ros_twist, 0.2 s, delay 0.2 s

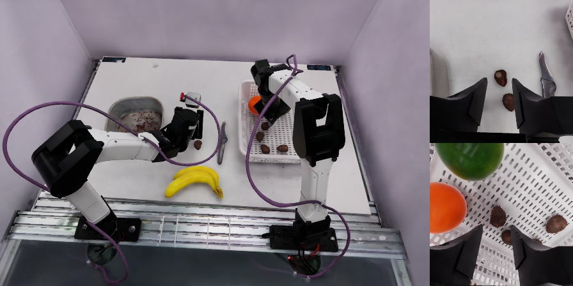R 412 -211 64, 23 -32 -92, -79 -61 1, 46. L 360 63 92, 90 -11 -43, -13 -99 -1, 43. Camera -164 -49 821, 52 3 -85, 5 -100 -1

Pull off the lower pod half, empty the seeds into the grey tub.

right_twist: {linear: {x: -0.001, y: -0.001, z: -0.002}, angular: {x: 0.00, y: 0.00, z: 0.00}}
right_gripper: {position: 0.047}
left_twist: {linear: {x: 0.000, y: 0.000, z: 0.000}, angular: {x: 0.00, y: 0.00, z: 0.00}}
left_gripper: {position: 0.043}
